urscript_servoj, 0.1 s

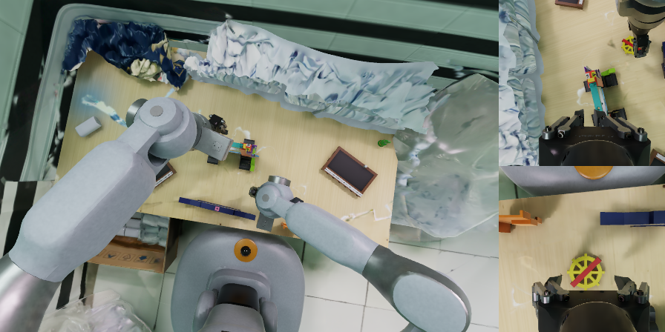R joints -142 -71 82 95 2 14 -55, 435 -46 47, -1 0 -100, 11 99 0, 83. L joints 109 72 -62 -77 -64 5 59, 585 108 299, 16 -19 -97, -94 28 -21, 17. Camera 473 15 987, 6 2 -100, 15 -99 -1
servoj([-2.4837, -1.2344, 1.4374, 1.6494, 0.0395, 0.2489, -0.9587]) # right
rq_move(46) # right
servoj([1.8987, 1.2588, -1.0862, -1.3479, -1.1230, 0.0947, 1.0223]) # left
rq_move(212) # left

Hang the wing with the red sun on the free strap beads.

servoj([-2.4608, -1.2499, 1.4242, 1.6244, 0.0856, 0.2675, -0.9875]) # right
rq_move(44) # right
rq_move(213) # left
